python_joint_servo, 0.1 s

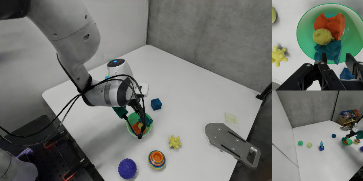R joints -6 27 -8 -134 -43 175 43, 545 -103 143, 23 -17 -96, 22 97 -12, 40. Camera 195 -399 750, 53 49 -69, 69 -72 2
arm.servo_j([-0.107, 0.471, -0.137, -2.340, -0.743, 3.050, 0.742])
arm.gripper.move(0.040)

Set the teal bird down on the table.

arm.servo_j([-0.115, 0.487, -0.141, -2.321, -0.737, 3.070, 0.750])
